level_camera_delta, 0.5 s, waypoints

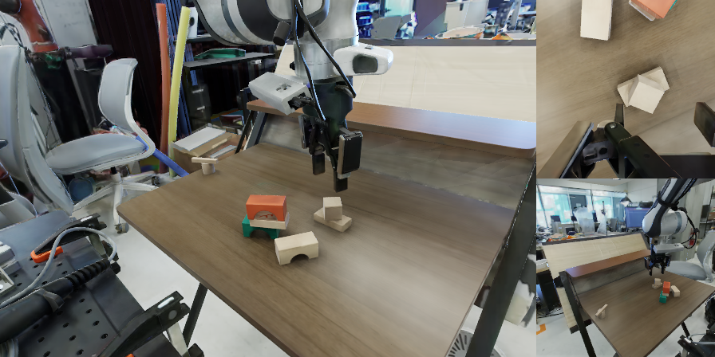R 80 249 474, 2 100 0, -35 0 94, 67. Camera 334, -4 45 89, 100 9 0

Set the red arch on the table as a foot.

R419474470500545503495
